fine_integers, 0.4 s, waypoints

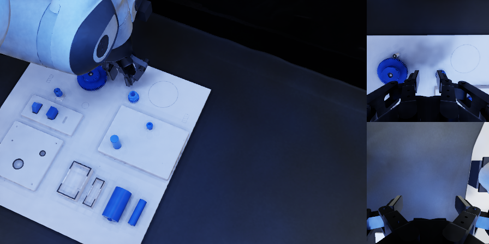R 322 -254 298, -3 0 -100, -100 0 3, 85. L 542 240 63, 1 -2 -100, -8 -100 2, 30. Camera 196 -13 787, 37 13 -92, 33 -94 0
32218,-25357,29840,22064,-22041,-337,8491,54212,23991,6252,31221,-1202,108,2975

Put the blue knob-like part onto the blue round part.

32220,-25355,29840,22064,-22041,-337,8495,52856,22061,6755,31328,-1014,-92,2993
